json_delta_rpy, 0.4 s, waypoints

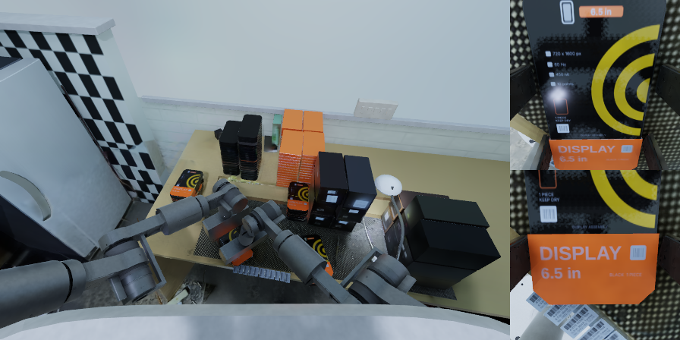R 469 58 17, 20 14 -97, 57 -82 0, 94. L 528 102 20, -1 0 -100, 57 -82 0, 94. Base. Camera 61 1 911, 69 0 -73, 0 -100 0

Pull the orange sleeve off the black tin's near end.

{"right": {"position": {"x": 0.3, "y": 3.0, "z": 1.5}, "rotation": {"roll": 0.3, "pitch": 0.0, "yaw": 0.2}}, "left": {"rotation": {"roll": -0.1, "pitch": 0.0, "yaw": 0.1}}}
